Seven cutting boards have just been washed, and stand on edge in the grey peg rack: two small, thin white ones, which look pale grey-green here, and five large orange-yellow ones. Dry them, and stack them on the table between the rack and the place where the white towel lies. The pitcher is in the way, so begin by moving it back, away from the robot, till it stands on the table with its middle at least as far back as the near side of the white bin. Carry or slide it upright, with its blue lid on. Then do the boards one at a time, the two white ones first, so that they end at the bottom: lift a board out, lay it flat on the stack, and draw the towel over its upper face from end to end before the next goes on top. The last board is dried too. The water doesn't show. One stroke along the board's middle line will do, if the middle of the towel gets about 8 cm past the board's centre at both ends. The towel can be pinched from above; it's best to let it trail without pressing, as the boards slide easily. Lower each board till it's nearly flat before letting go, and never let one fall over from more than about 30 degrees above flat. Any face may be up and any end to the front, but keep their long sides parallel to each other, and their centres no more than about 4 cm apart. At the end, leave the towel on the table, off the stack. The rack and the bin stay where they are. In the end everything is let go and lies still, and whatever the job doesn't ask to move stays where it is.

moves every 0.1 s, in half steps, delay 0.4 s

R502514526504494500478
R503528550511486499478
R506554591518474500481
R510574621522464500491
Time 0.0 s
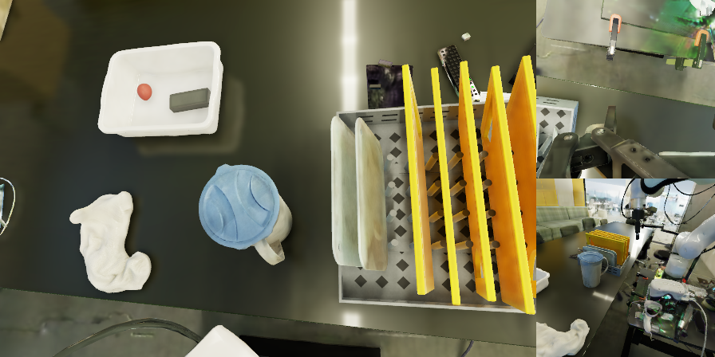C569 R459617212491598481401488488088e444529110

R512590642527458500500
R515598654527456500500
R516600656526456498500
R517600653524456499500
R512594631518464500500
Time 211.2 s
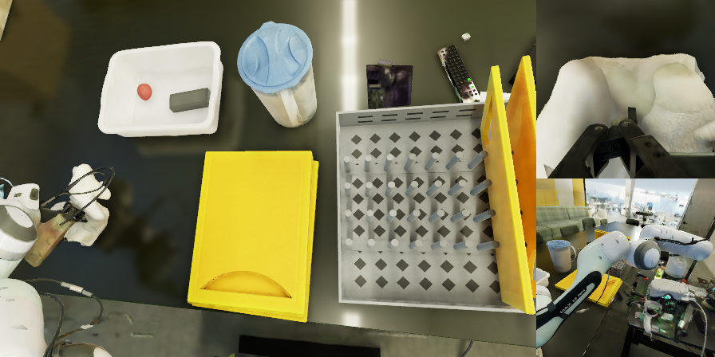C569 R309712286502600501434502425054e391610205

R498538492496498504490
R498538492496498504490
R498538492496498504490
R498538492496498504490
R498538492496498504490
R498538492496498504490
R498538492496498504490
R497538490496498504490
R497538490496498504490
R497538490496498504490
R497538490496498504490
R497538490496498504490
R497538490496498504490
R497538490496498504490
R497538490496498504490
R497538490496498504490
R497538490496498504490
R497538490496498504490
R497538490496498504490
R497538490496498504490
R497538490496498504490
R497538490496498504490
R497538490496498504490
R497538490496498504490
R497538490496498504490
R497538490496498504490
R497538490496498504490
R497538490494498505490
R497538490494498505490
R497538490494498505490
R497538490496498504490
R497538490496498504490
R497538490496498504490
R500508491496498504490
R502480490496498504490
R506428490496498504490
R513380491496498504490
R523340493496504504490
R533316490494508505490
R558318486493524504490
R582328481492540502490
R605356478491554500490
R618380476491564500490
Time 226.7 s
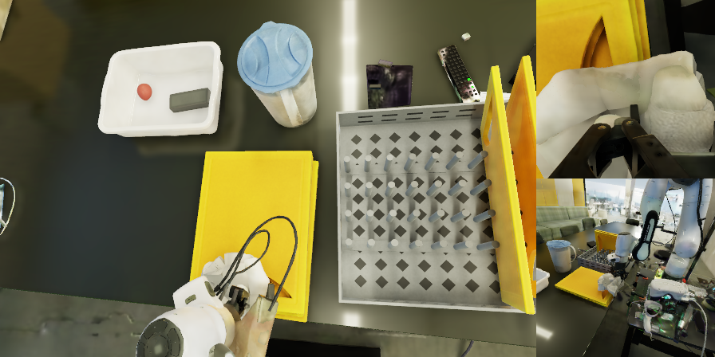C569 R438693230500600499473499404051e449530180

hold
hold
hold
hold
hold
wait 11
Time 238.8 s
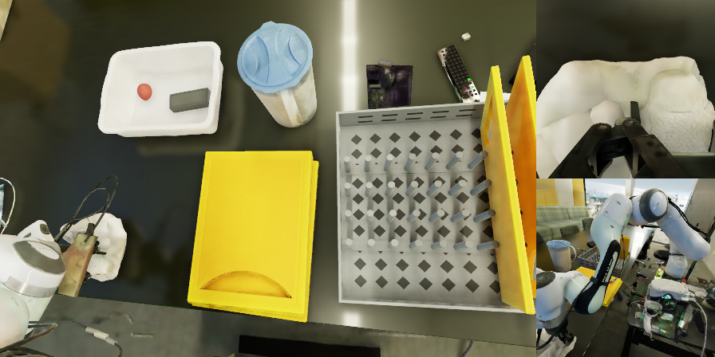C569 R331708261500600498476498403050e408571210

R499502503
hold
hold
hold
hold
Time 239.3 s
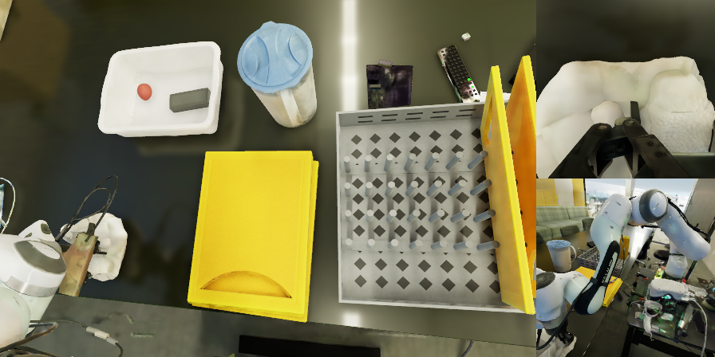C569 R331709261500600498477499403050e408571210

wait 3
R500500500500498500539
R500500500500498500539
R500500500500500500539
R500500500500500500530
R500500500500500500520
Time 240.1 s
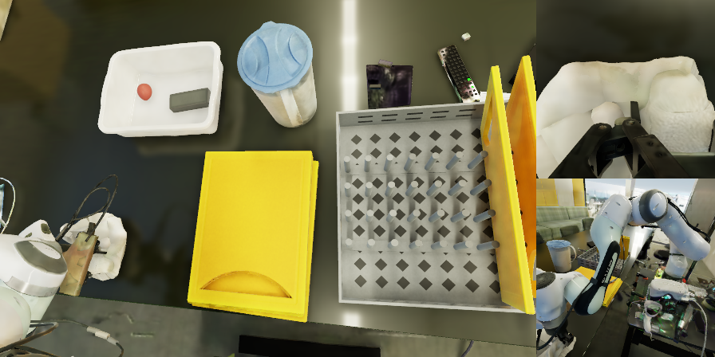C569 R330709261500600499477499403050e408572210

R500500500500500500511
hold
hold
hold
hold
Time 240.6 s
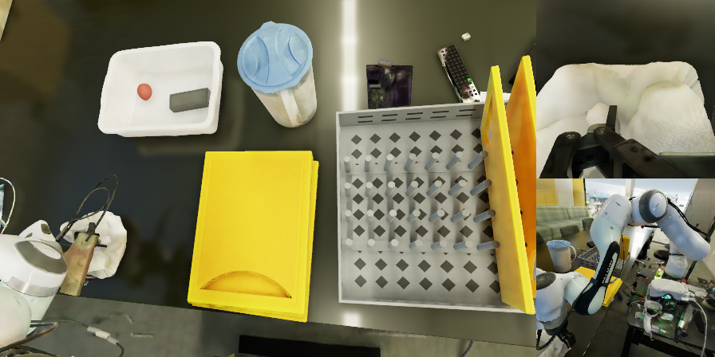C569 R331709261500600499477499403087e408572210

hold
hold
hold
hold
R502468499
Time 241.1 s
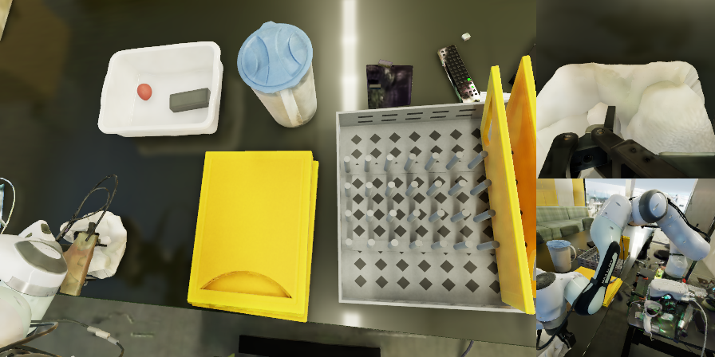C569 R330709261500600499477499403088e408571210

R502438499
R506384499
R515338495
R553314489498506496460
R589308482499510494460
R644344479501518493460
R685382476503524492461
R713422473503530492471
R720444474504534494480
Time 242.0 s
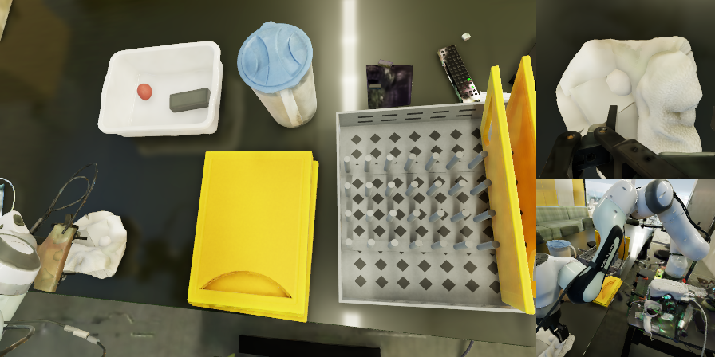C569 R328690266497600501475501403080e413562207

R715452474505536497490
R711454474507536496500
R710452476508538498500
R706450478510536497500
R705450479510536497500
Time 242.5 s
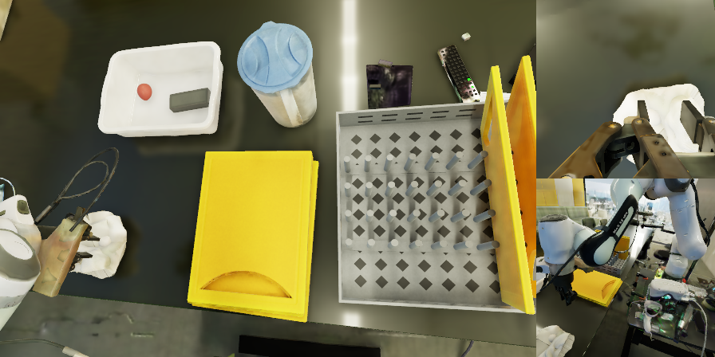C569 R357671269500600505460505408036e427542195

R703450480510536497500
R700452479511536499500
R698454480511536499500
R697454481511536499500
R695456482511536499500
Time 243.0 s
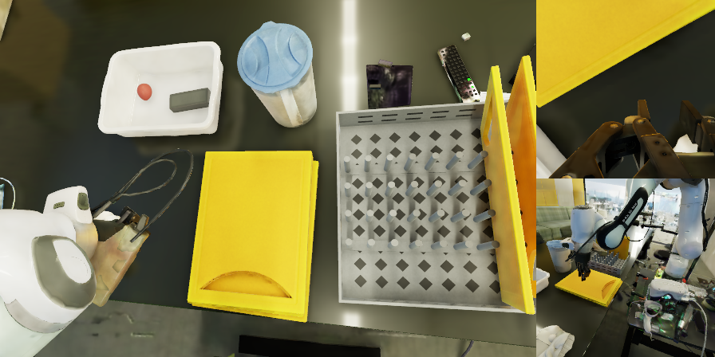C569 R393664272503599510441510420035e437531181

R691456484509536500500
R687458484509536500500
R685458485510536502500
R682460488510536502500
R681462489510536502500
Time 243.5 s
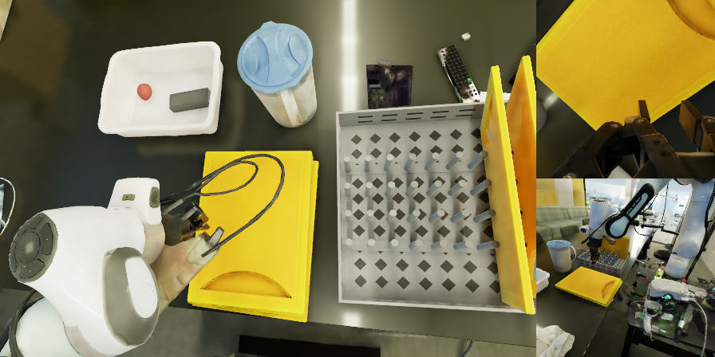C569 R430656274507599516424515437035e442525169

R679462490510536502500
R677462495510536502500
R676460503510536502500
R678460506510536502500
R677464509511534504500
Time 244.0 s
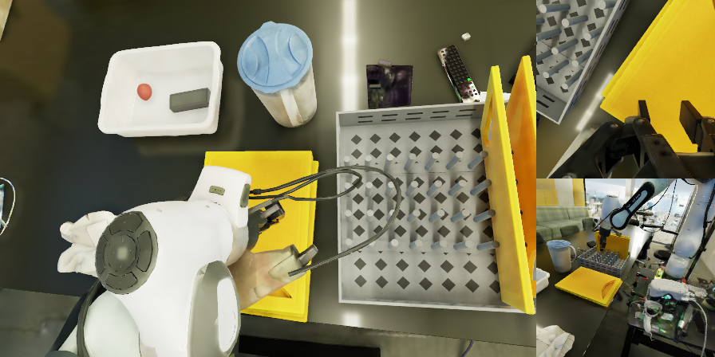C569 R466649275512597520412520457035e447524164

R677472513509534504500
R679476517509534504500
R681486520507532505500
R683492524504528504500
R684504526503522505500
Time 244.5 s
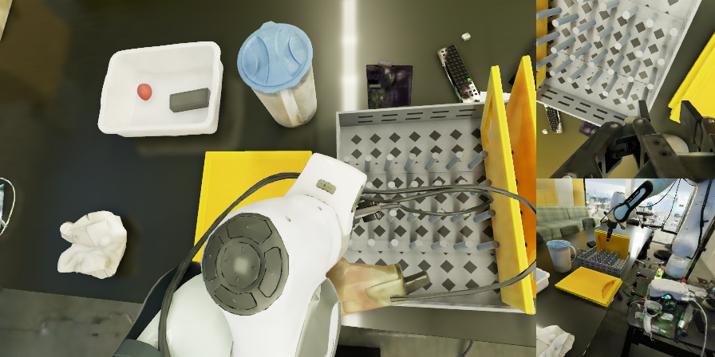C569 R501640276519595524405524479035e452524164

R684512527501518506500
R665522529499512507500
R648528530498508505500
R607536529498504505500
R573542525497502508500
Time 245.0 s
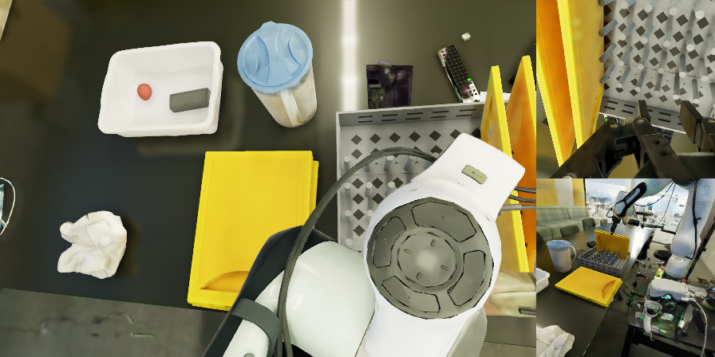C569 R535635279524594526403525498035e462528171

R539532516497500508500
R518518509497500508500
R504506504499500507500
R497498499499500507500
R496498496499500507500
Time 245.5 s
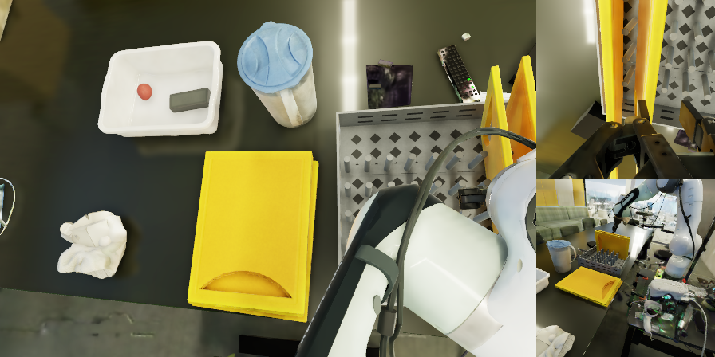C569 R559640283525593525403525503035e473536181

R495500494499500507500
R495500494498500505500
R497500495
hold
hold
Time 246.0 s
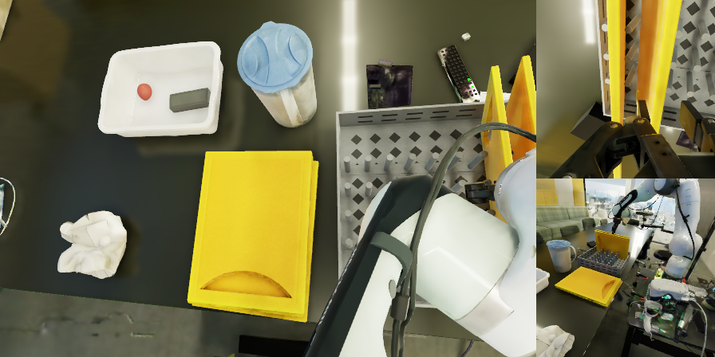C569 R561642284524594525403524502035e475538184

hold
hold
R504520504
R509538509
R513550512
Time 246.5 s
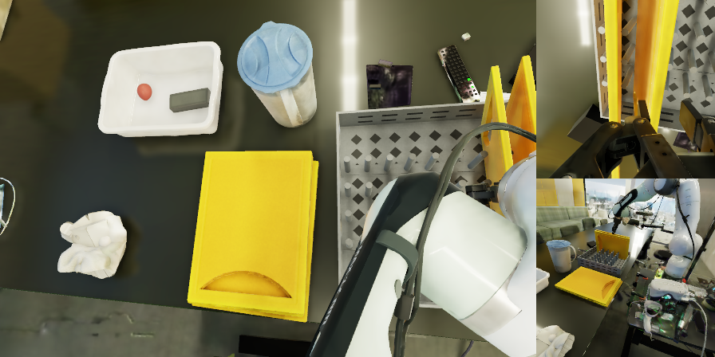C569 R560642284522594525403523502035e475539184

R513544513
R516538519
R518532522
R518528522504500496500
R517526520504500496500
R519524520504500496500
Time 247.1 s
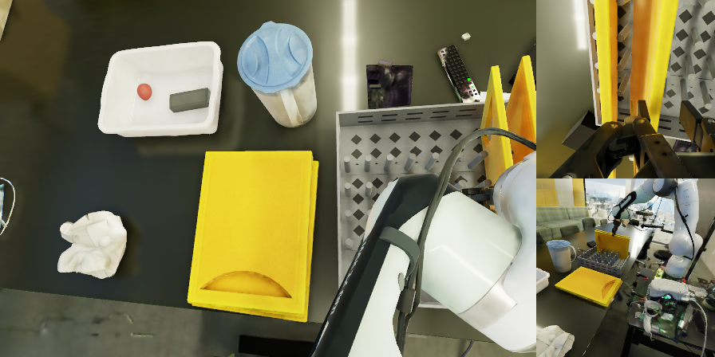C569 R560647284521595523402521502035e476540185

R518522518505500497500
R518522518505500497500
R516520519506500495500
R515516517506500495500
R512510514504500496500
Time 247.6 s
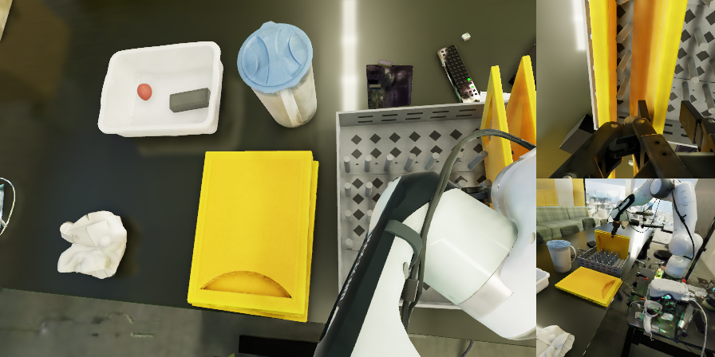C569 R561652285521595522402521502035e478543188

R511506512504500496465
R511502512504500496465
R508502512504500496468
R508504512504500496478
R501506511503500496488
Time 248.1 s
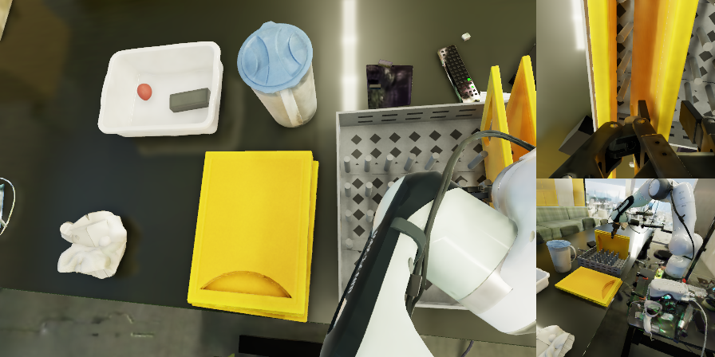C569 R562655286520595523402520502034e480545189

R499506512503500496488
R499506512503500496488
R499506512
R499506512
R499506512
R499506512
R499506512
R499506512
R499506512
R499506512
R499506512
R499506512
R499506512
R499506512
R492474511
R488444511
R477390512
R468334512
R442286509
R422256501503502492490
R378292486502502486490
R340346471501504479490
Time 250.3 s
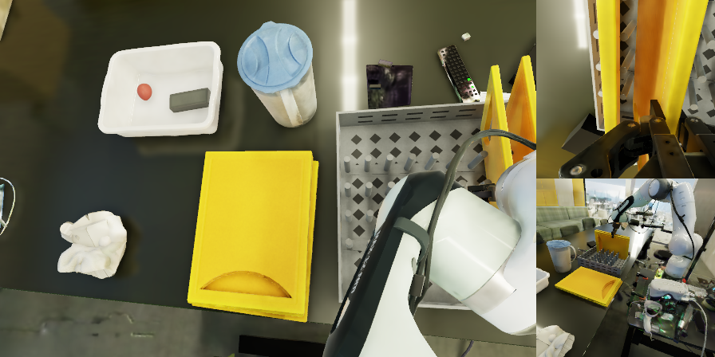C569 R563653286521595523402521502013e479544188

R307412456500504478490
R293456446499506476490
R300474442504506473490
R310472444507504470490
R316464447511502468490
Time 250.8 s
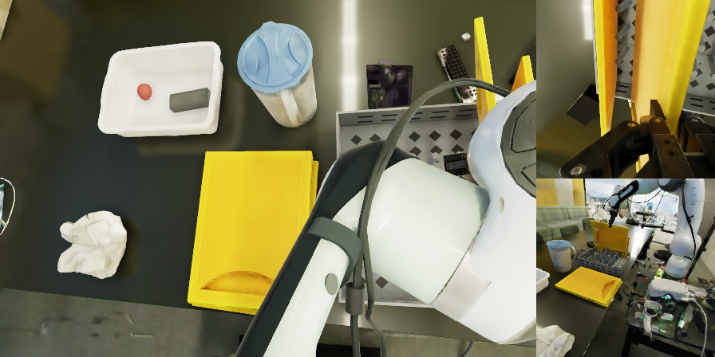C569 R547626291526594524404526500013e467533180

R323456451511502470490
R324452455511502470490
R327452455511504470490
R331450454510504466490
R336450455509506464490
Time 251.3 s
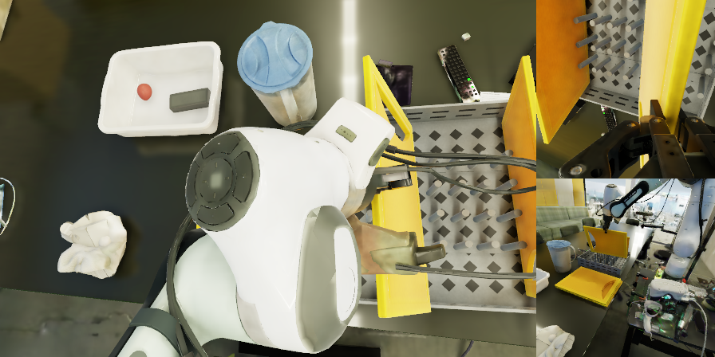C569 R508630286538590520408539498013e453526169

R342452459508506462490
R347454463510506461490
R356468472510504459490
R361486483510504454490
R372516500510504450490
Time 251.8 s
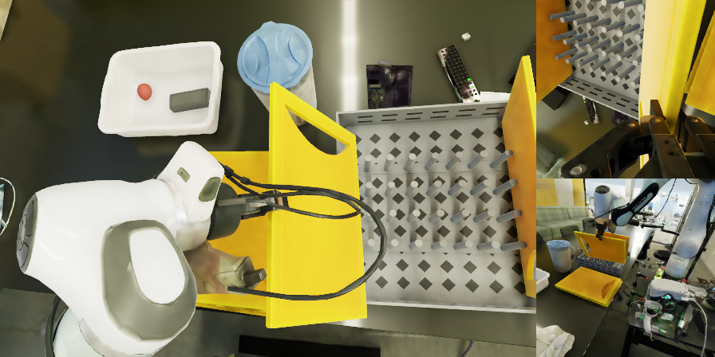C569 R469634281549585521414551497013e444523163

R378538517510504448490
R392562535510504445490
R403580547509504444490
R427582551512506444490
R446576552512506444490
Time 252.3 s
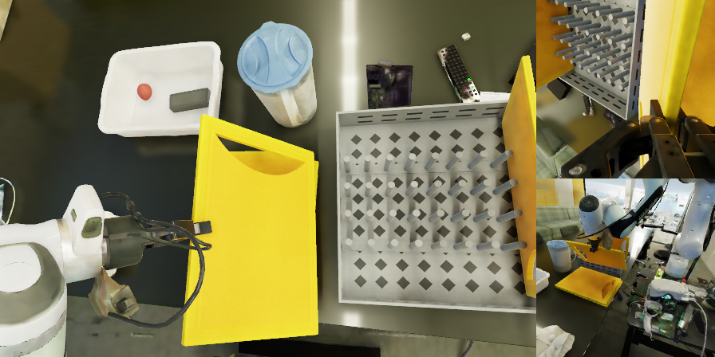C569 R436641273564574521425566496013e436526169

R468562548514504448490
R482546545514504448490
R490544539510502450490
R494546532510502453490
R494552528510500453490
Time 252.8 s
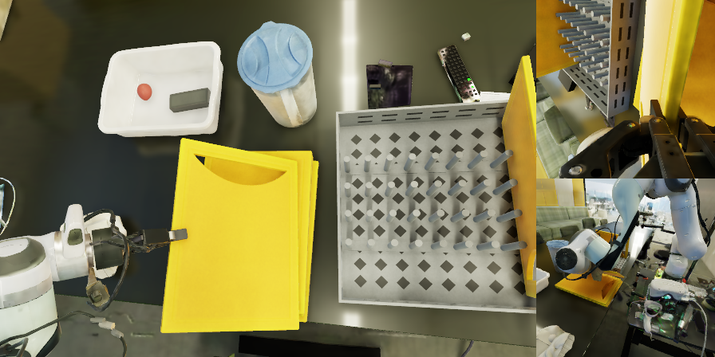C569 R415665274579558521441581494013e425545197

R491558527510500454490
R491554527511500461490
R493548526511500465490
R497538526511502474490
R499530525510502479490
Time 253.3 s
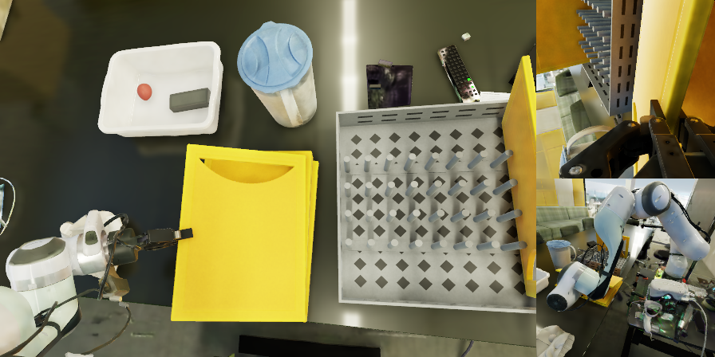C569 R411682276589539521461592494013e412567209

R501524524510502484490
R503524523508500485490
R502512521507500487490
R500500518506498490490
R496486518505498502514
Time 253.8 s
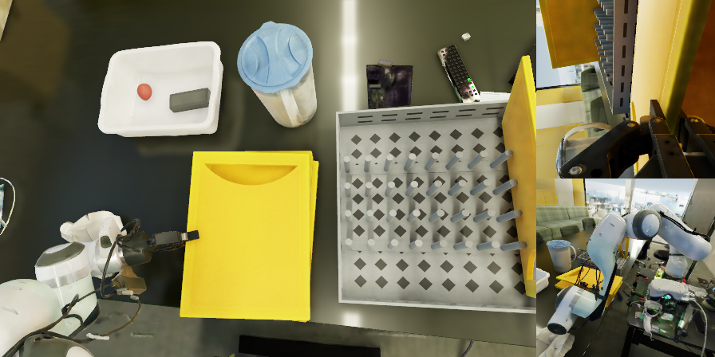C569 R409695276594525522476597496013e402586212

R493478517505498511512
R493472517506498524531
R497460515507498532523
R498446510509500536538
R503436505510500538532
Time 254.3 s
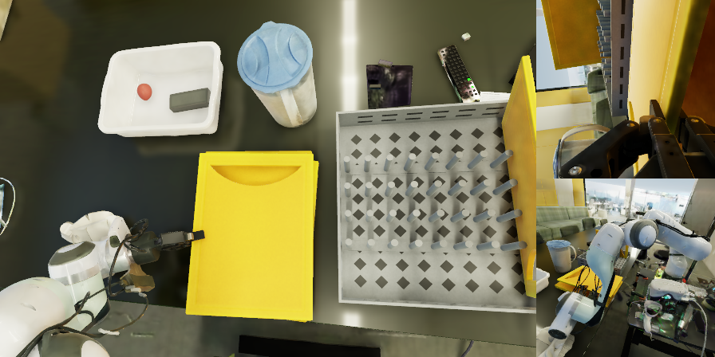C569 R410700277595522521479598497017e401593212

R500438500511500535540
R497444495511498535534
R494450492511498526530
R491454491512498519520
R497456490511500508512
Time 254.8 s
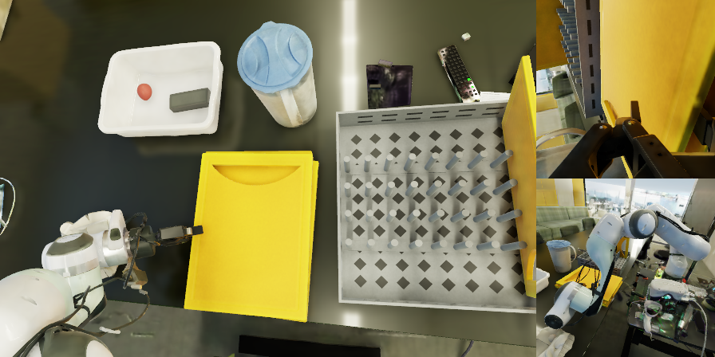C569 R408703280589542520458591496054e407585214

R501468488509500504500
R507478487507500501500
R512484489507500501500
R514484493507500501500
R513482495509500500500
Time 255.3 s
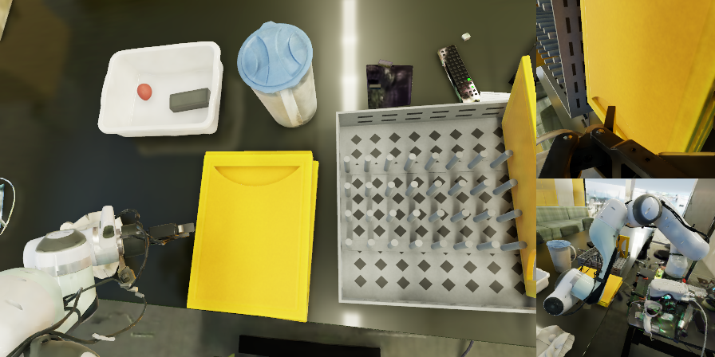C569 R404699280581555521445583498088e413575214

R513480498506500499500e496476488
R509484500
R505488502
R500494500
hold
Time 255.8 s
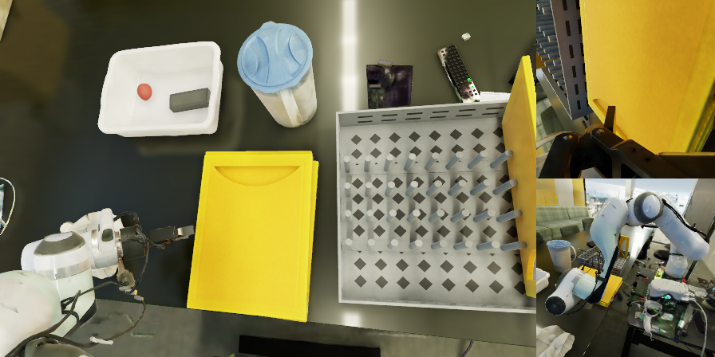C569 R405698279581555522444583499088e413573213

R495502498
R496504500
R498504501
R500504504
R500504504
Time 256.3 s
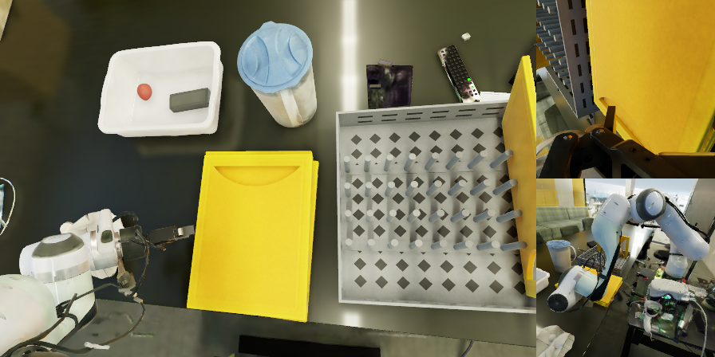C569 R406696279581554523444583500088e413570212

R500504504
R497504504
R497504504
R497504504
R498504501
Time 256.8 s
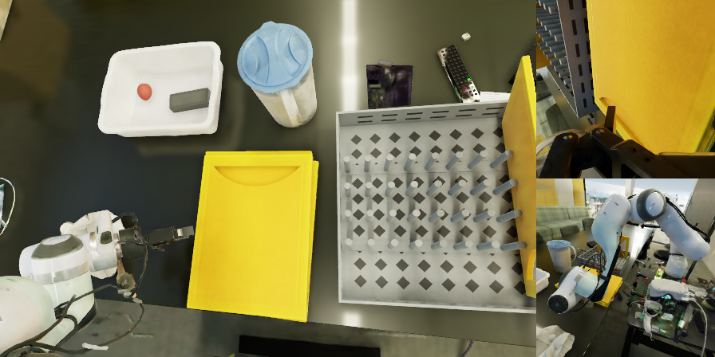C569 R406696279581554523445583500088e412570212

R498506501
R500506500
R500506500
hold
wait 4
R487478500503510505500
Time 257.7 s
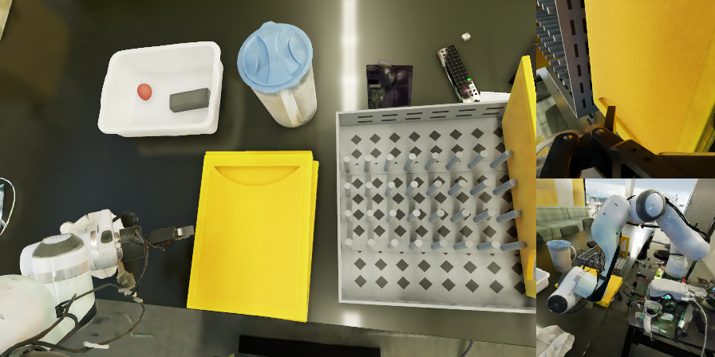C569 R406696279581554523444583501088e412571212

R473460500508520512500
R450436499515536521500
R433414496521550528500
R419410490524558530500
R408416486527562531500
R397438478527564531500
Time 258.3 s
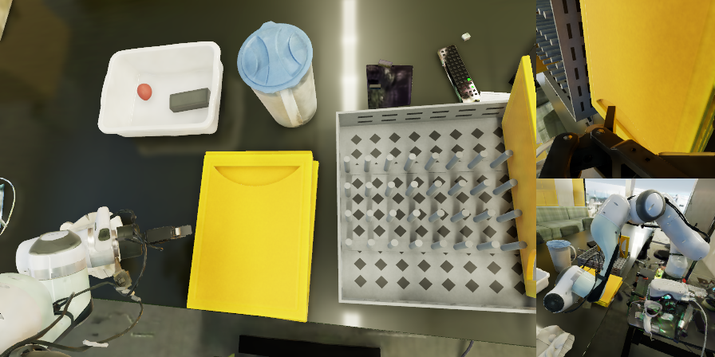C569 R403695280580557520441581504088e412571212

R390460473527564531500
R383480468524566530500
R378492468524566530500
R372502469524566530500
R364510470524566530500e468518494
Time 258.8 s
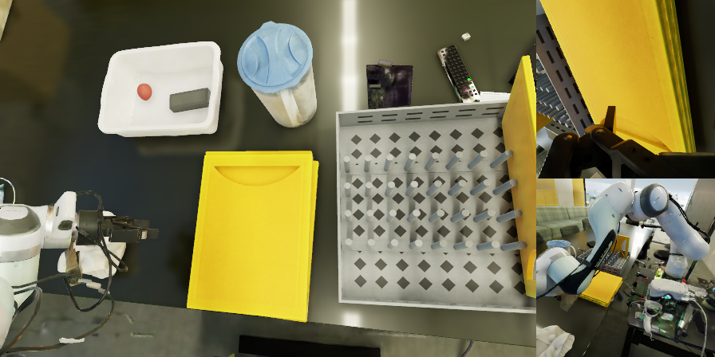C569 R385683279568573503432563537088e412567210

R360512472525566532500e469514491
R359512475527566531500
R362510476527566531500
R365508477527566531500
R366508474525566532500
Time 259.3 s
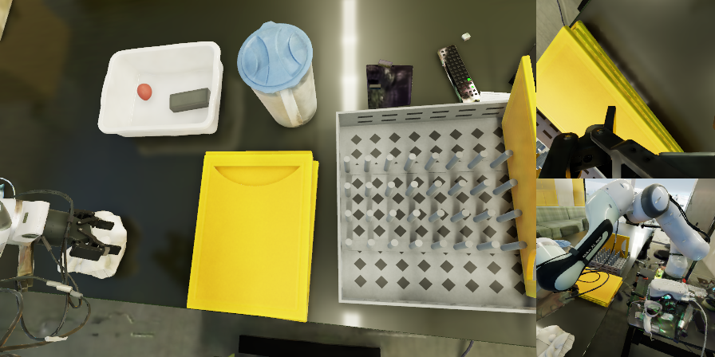C569 R359681272546588489443538573088e410568209

R367508471525566532500
R369508468523566533500
R374508463523564531500
R390512464517554525500e465488471
R403512464514544520500e459492467
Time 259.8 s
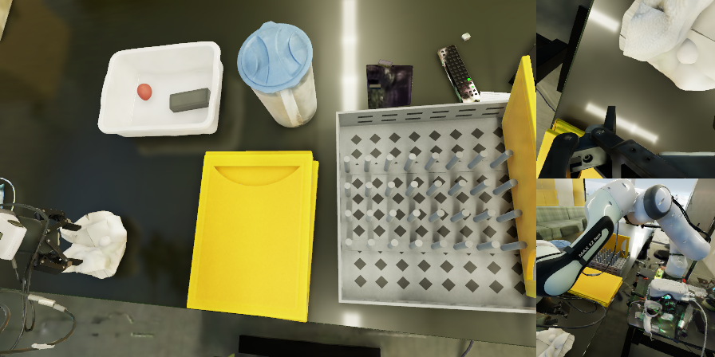C569 R335682270523597491468517593088e406569208

R423518472510530511500
R437522478509520504500
R461518486505512502500
R478514496503510501500
R490510503502508499500
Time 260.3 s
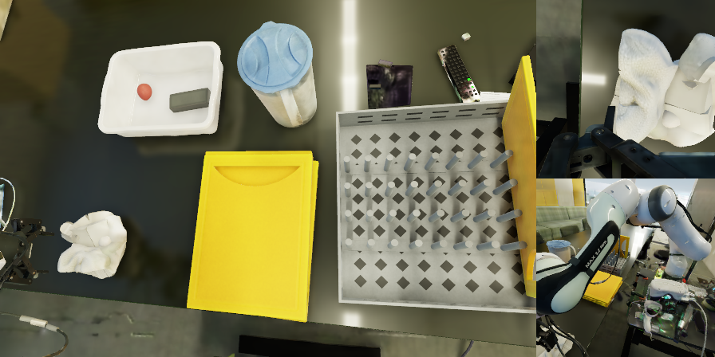C569 R312684266501600498499502600088e402569205

R496506504502506499500e486504489
R494504501
R494504496
R493502495
R496500497
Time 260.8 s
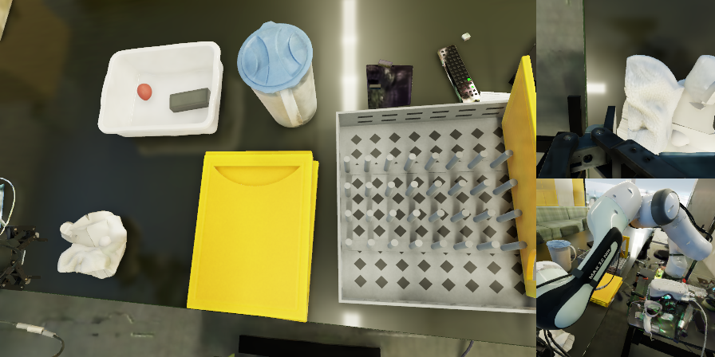C569 R306686263500600500504500600088e398571203

hold
R504500503
R504500503
hold
hold
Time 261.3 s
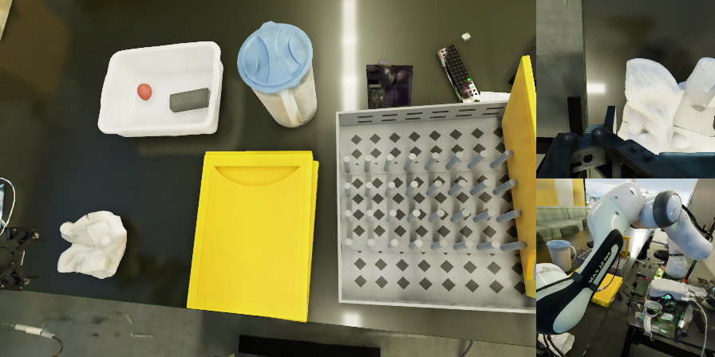C569 R305687263500600501505499600088e396571202

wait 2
R498518496500488500500
R496536496500476500500
R492564493500458500500
R489588492500444500500
R489606496500448500500
R487612500501458502500
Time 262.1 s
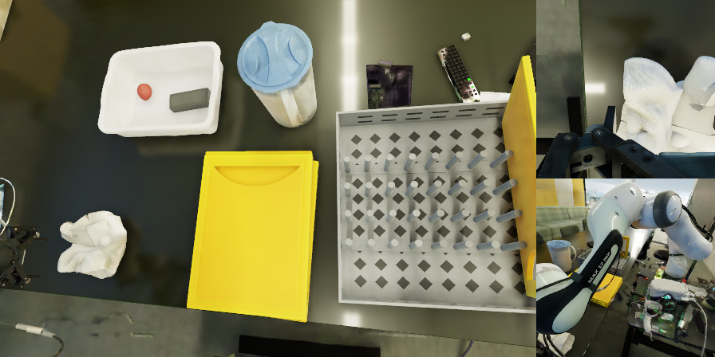C569 R306687264500600501504499600088e396572202

R487606505501472502500
R488598508501482502500
R488584511503488501500
R488574513503490501500e478566496
R491550513503492501460
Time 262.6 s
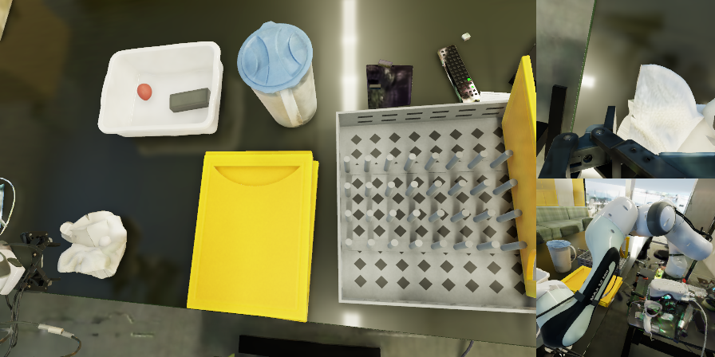C569 R305703261500600500481500598088e394580204

R490528512503492501460
R491512509502492499460
R494504505500492500460
R497504504500494500460
R499506503499494498460
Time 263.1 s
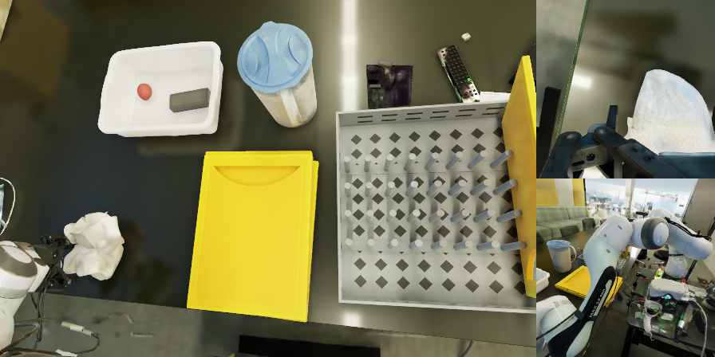C569 R305716261500600500478500597080e391590205

R499506503499494498460
R500506500499496498460
R502504499
R504502498
R504500498
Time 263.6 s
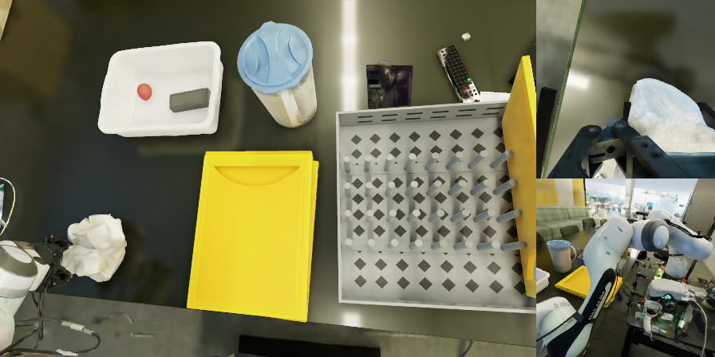C569 R304717262499600501476499597062e391592204

R504498498
hold
hold
hold
hold
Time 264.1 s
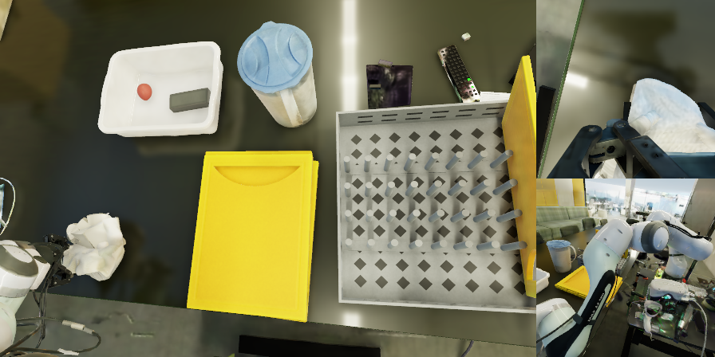C569 R304718262500600501474499597062e390593204

R506468499500496500490
R512438501500494500490
R522386500500488500490
R535342498498482501490
R556312496497474499490
R574300496497468499490
R606314505496458497490
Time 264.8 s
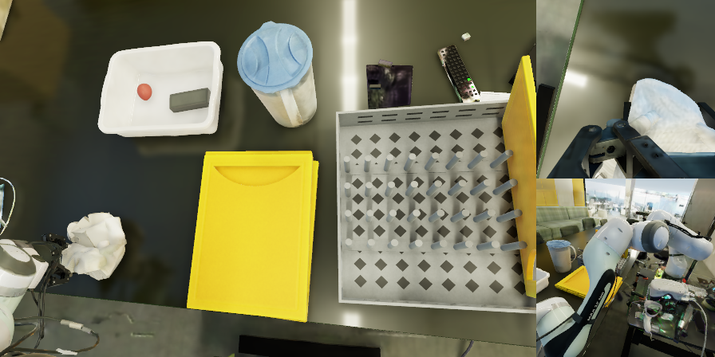C569 R303715263500600501473499596062e391590204

R629332511498450496490
R654366525498440496490e607362481
R668392536499432498490e609382481
R676414543499428498490
R678424546499424498490
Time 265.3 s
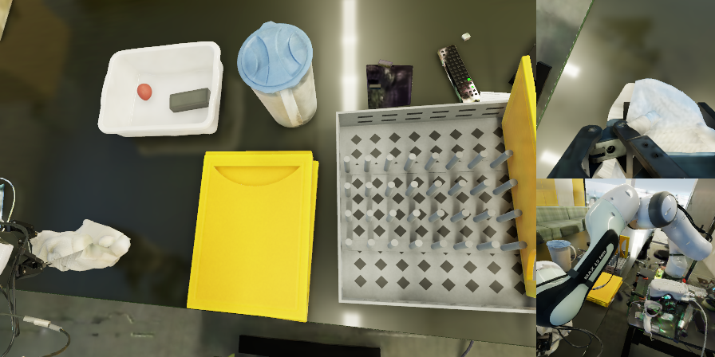C569 R310684269499600501456498590062e400571204

R675428548499424498490
R670428548499424498490
R660430546501426497490
R652432544501426497490
R625442531501438497490
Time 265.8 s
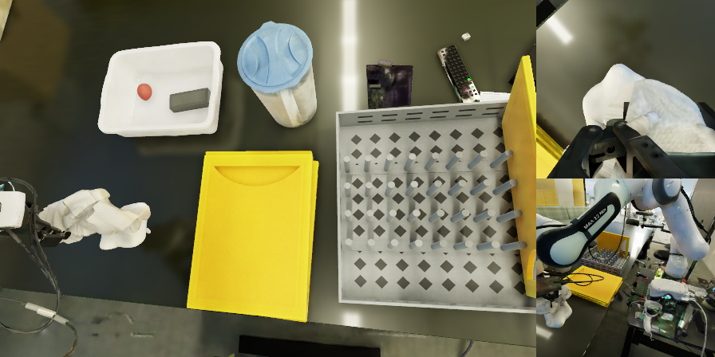C569 R338666282499600500423499564062e417555204

R602452520501450497490
R561470501501468497490
R532482488501480497490
R512490480501490497490
R506492477501494497490
